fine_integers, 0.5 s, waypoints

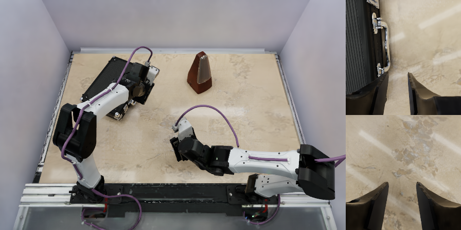R 173 -21 104, 68 46 -58, 56 -83 0, 46. L 406 155 91, 55 -8 -83, -43 -88 -20, 30. Camera -157 6 955, 48 0 -88, 0 -100 0
17329,-2054,10386,-24616,-7445,-12725,4553,40555,15462,9061,-28442,7497,-8902,3012

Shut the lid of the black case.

done
